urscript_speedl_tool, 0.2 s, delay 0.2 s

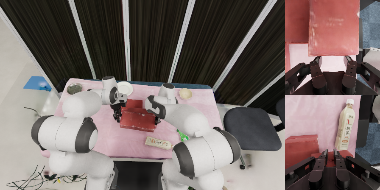R 127 1025 481, -13 96 -24, -8 -25 -97, 15. L -136 1026 508, 15 93 -34, -8 -33 -94, 53. Camera 1204, 2 82 57, 100 -3 0

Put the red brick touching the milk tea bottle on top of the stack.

speedl(in_tool([0.038, -0.095, -0.014, -0.01, 0.04, 0.00]), a=5) # right
rq_move(243) # right
speedl(in_tool([0.039, -0.094, 0.003, 0.00, 0.01, 0.00]), a=5) # left
rq_move(95) # left
